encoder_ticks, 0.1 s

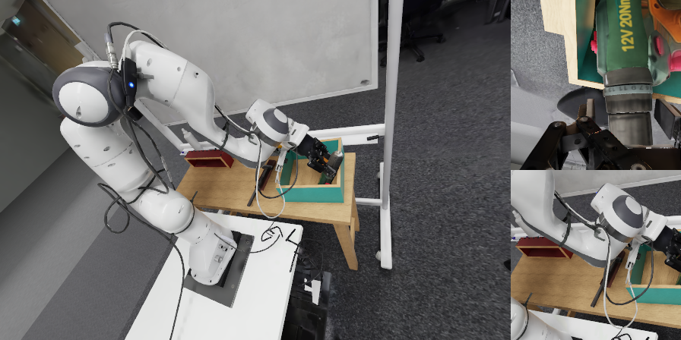R joints -15 11 -36 -141 -79 160 104, 310 -435 107, -7 -61 -79, 98 12 -18, 64. Camera -149 -564 700, 51 51 -69, 30 -86 -41
1881,2168,1636,441,1148,3865,3233,64

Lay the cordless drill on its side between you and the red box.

1883,2179,1636,449,1143,3867,3242,64
